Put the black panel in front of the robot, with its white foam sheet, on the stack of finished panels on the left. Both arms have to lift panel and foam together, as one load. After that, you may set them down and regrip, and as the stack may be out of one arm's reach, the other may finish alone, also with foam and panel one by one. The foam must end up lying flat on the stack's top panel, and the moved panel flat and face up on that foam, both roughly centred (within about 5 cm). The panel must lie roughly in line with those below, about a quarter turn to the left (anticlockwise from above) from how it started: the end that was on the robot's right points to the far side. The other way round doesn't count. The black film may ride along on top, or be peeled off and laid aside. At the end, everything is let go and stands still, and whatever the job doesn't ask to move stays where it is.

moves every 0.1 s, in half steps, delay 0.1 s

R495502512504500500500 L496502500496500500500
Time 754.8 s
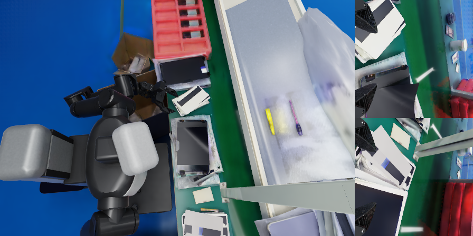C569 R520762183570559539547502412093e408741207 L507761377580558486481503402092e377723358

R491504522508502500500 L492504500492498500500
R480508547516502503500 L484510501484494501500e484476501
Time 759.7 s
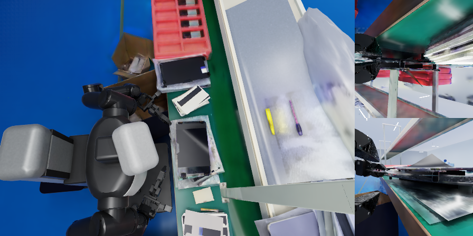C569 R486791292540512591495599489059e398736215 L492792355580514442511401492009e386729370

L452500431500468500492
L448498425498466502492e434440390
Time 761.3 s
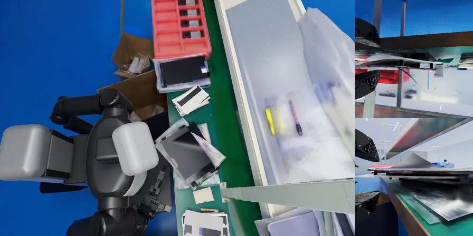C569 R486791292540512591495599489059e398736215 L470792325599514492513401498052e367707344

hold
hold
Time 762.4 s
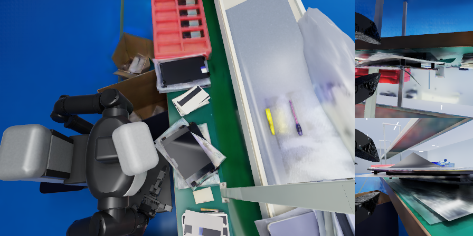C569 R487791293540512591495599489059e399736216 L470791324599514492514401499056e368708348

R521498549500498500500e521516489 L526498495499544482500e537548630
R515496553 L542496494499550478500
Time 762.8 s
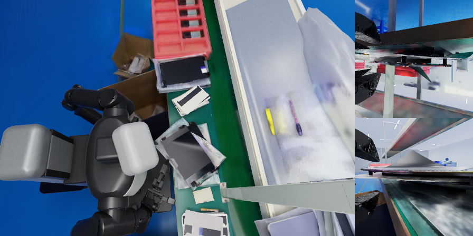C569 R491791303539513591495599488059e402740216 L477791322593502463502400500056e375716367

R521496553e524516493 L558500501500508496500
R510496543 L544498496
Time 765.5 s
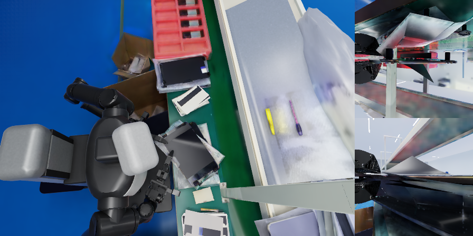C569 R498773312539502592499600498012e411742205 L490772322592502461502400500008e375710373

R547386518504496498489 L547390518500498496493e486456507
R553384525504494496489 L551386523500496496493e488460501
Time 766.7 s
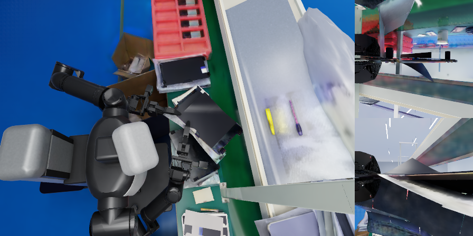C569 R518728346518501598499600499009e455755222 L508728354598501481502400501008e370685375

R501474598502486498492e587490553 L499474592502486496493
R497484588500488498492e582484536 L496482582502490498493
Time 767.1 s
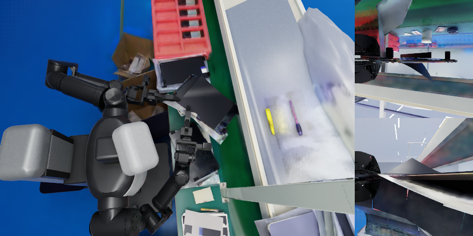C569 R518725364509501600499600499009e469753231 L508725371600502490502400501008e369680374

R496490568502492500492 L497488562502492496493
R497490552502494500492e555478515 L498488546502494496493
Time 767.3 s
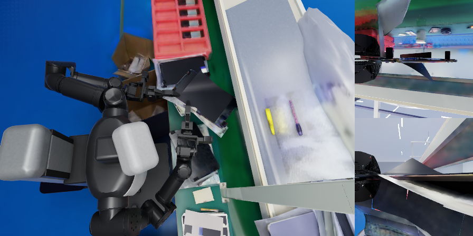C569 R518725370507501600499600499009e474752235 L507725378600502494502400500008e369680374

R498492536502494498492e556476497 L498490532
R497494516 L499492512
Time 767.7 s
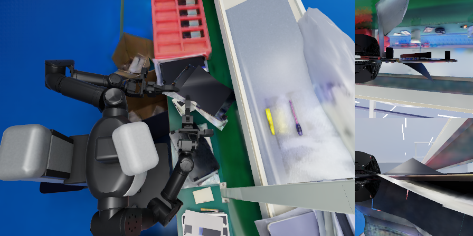C569 R517725375504500600500600500009e480749236 L507725382600502495502400500008e369679374

R500494500 L502492498
R500494500 L502492496
R500494500 L502492496
R500494500 L502492498
R500496500 L502494498
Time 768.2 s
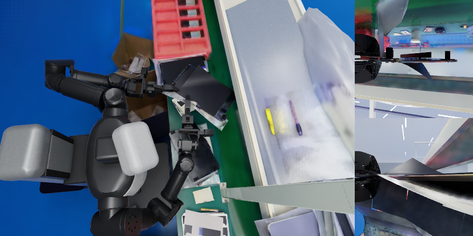C569 R517724375504500600500600500009e480749236 L507725382600501495501400500008e369679374

L502496498
L500496498
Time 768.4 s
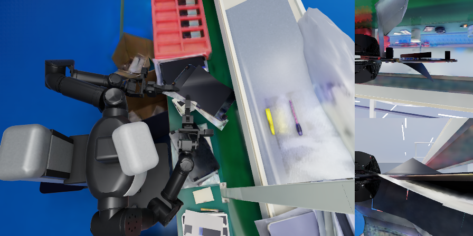C569 R518724375504500600500600500009e480749236 L507724382600501495501400500008e369679374

hold
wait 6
R500506500498500500515
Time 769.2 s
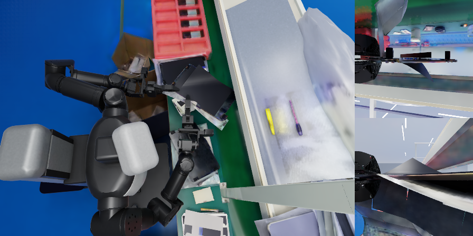C569 R518724375504500600500600500009e480749236 L507724382600501495501400500008e369679374

R500510500498500500515
R500508498500500500532 L497496512500498500493
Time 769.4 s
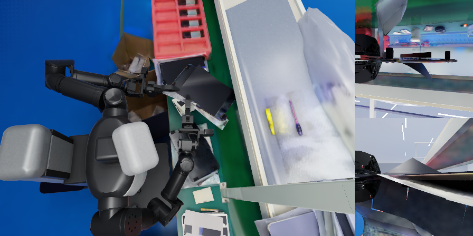C569 R516724375503500600500600500018e480749236 L507724382600500495500400500008e369679374

R508504494500502502525e530486471 L494494530500494500493
R509506482500502502518e534484458 L489486563500488500493
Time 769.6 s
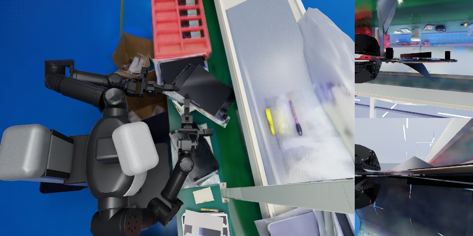C569 R517725375504500600499600501036e482748234 L507723384600500496500400500008e369678374

R505504474498502498507 L486478585500484500493
R504502452498502498505 L480472613504480500493
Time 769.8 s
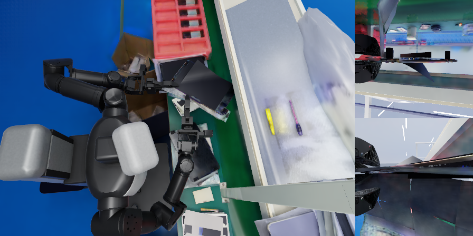C569 R516725373503500600500600500042e484747230 L505720392600499502499400501008e368677373

R506500432e500496432 L475468627504478500493
R510502414500504500506e494492416 L472466645502474500493
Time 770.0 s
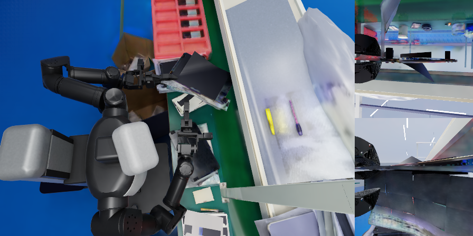C569 R516725366503500600500600500044e483747224 L503717404600499509499400501008e368675372

R509500408500504500505 L470466653502472500493
R507500404500502500507 L470470657504472500493
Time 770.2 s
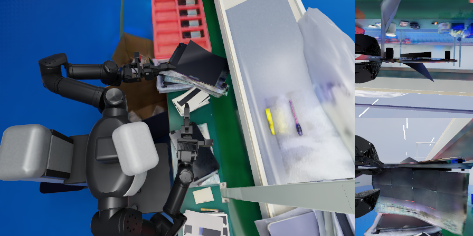C569 R515725358503501600500600499047e482746215 L501713419598498519498400501008e369674373

R507500402500502500505 L470470655504472500493
R509500410500504500506 L470476647502474500493
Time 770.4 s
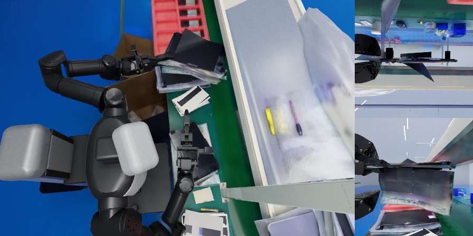C569 R515725348503500600500600500051e480745207 L498710433596498528498400500008e369675375

R508500420 L469482643502474500493e507540520
R507500442 L469494639502474500493e507556520
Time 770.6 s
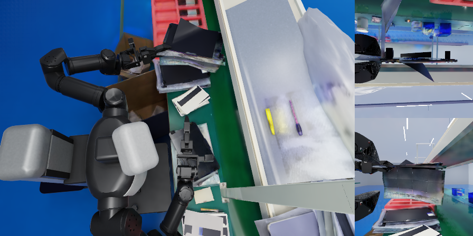C569 R515725340503500600500600500053e478743200 L495709447593499536499400500008e370678377

R510500458e479494473 L467494636502474498493
R507498478e486502491 L461498642502474498493
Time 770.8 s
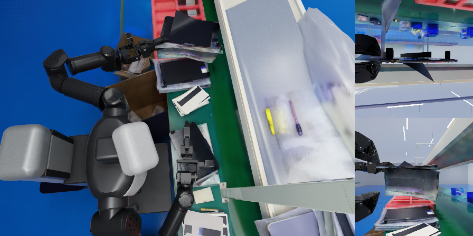C569 R514725336503500600500600500054e476742197 L492708460590498544498400499008e371682380

R511500491 L456500650502472498493e522558533
R508500496 L452502658502470500493e528574534
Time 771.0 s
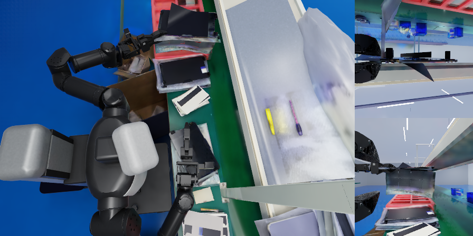C569 R515725335503500600500600500054e475742196 L488709474586498552498400499008e374686383

R510502497 L452496658500470496493
R510502497 L452496652502472496493
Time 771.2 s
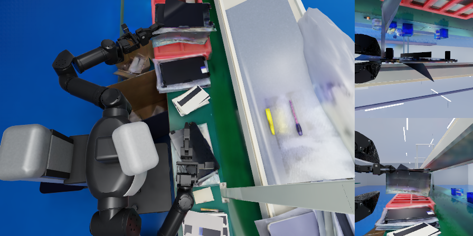C569 R515725335503500600500600500054e475742196 L483708490580497560497400498008e377692387

R508502498 L452502644502474500493e548552545
R504500498 L457504626500476500493e548560537
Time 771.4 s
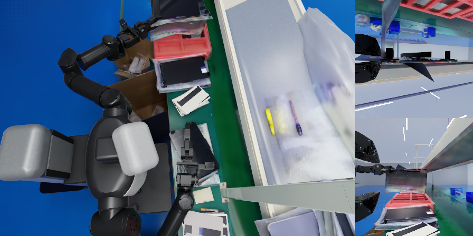C569 R515725335504500600500600500054e475742196 L479709504575497566499400497008e381696391

L460498612500478496493
L472498583502484498493
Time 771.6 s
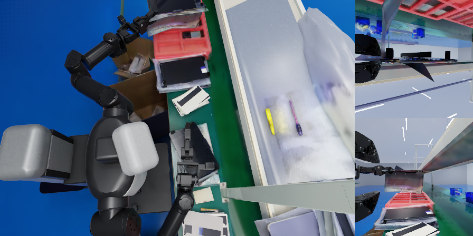C569 R516725335504500600500600500054e475742196 L476709515570496572497400497008e385700395

L477506561500488500493e533530520
L489516523e518540501
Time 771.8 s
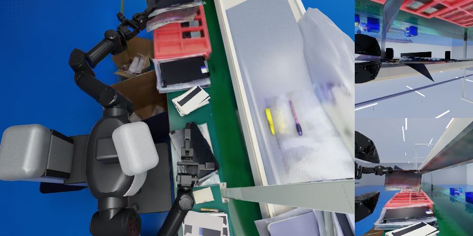C569 R516725335504500600500600500054e475742196 L474710520567496574498400497008e388702397

L496514498
L506528468
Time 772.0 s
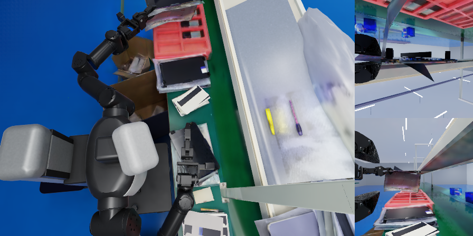C569 R516725335504500600500600500054e475742196 L473711520566496575497400497008e389705396

L511542448
L515550435e480544453
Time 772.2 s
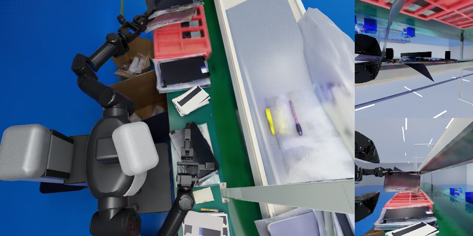C569 R516725335504500600500600500054e475742196 L474714516566496575497400497008e387708393

L516552431e483546451
L518556421
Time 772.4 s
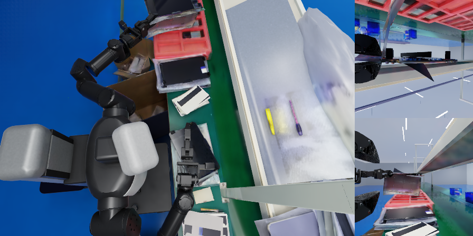C569 R516725335504500600500600500054e475742196 L476719509566496575497400497008e385712388

L521562411
L525568401
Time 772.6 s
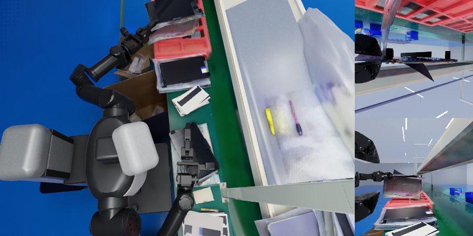C569 R516725335504500600500600500054e475742196 L478725500566495575497400496008e383716383

L525572399
L525576403
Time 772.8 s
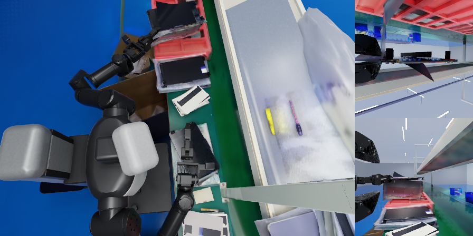C569 R516725335504500600500600500054e475742196 L480731490566495575497400496008e382719377

L523576409
L521578413
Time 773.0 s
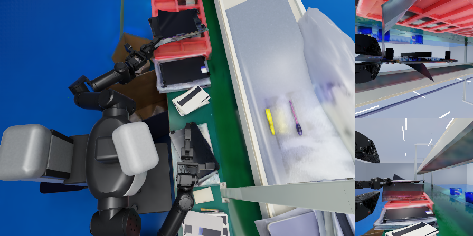C569 R516725335504500600500600500054e475742196 L483738481566495575497400496008e381722371

L520578415
L520578417
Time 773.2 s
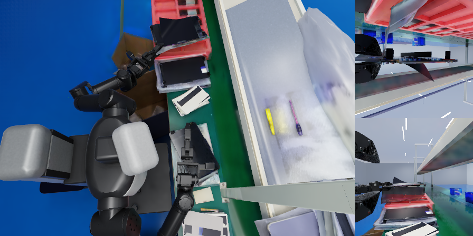C569 R516725335504500600500600500054e475742196 L485745473566495575497400496008e381725367

L520576419
L520576421e503508484
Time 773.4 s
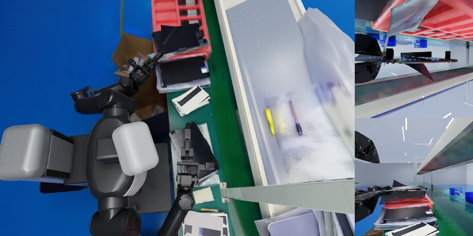C569 R516725335504500600500600500054e475742196 L486752465566495575497400496008e381727363

L520576425e502504496
L522572425
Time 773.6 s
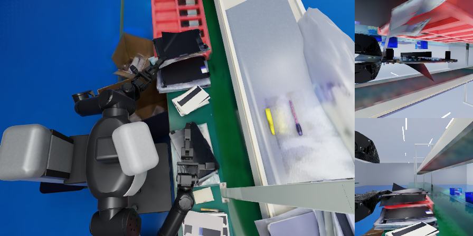C569 R516725335504500600500600500054e475742196 L488758457565495576496400496008e382728361

L520568427
L516558433
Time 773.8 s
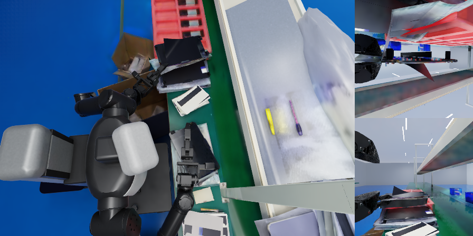C569 R516725335504500600500600500054e475742196 L490764450566495575497400496008e382730359

L515552435e508506506
L515542439e505502516
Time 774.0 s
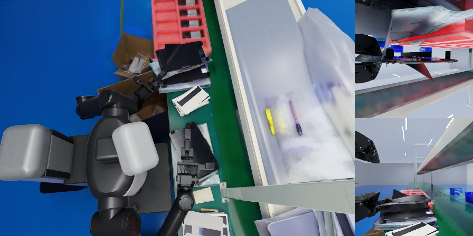C569 R516725335504500600500600500054e475742196 L491769444565495576496400496008e383731359

L519540435
L515538443
